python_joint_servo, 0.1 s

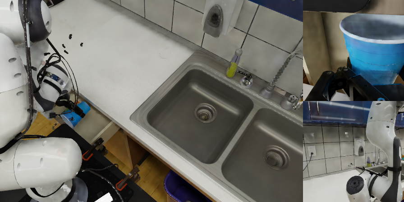R joints 46 33 4 -138 -60 154 104, 278 294 128, 22 -29 -93, 1 95 -30, 70. Camera 37 -351 1098, 44 36 -83, 63 -78 0
arm.servo_j([0.807, 0.575, 0.067, -2.412, -1.053, 2.680, 1.815])
arm.gripper.move(0.070)

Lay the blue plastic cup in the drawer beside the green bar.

arm.servo_j([0.782, 0.714, 0.053, -2.312, -1.053, 2.738, 1.794])
arm.gripper.move(0.030)
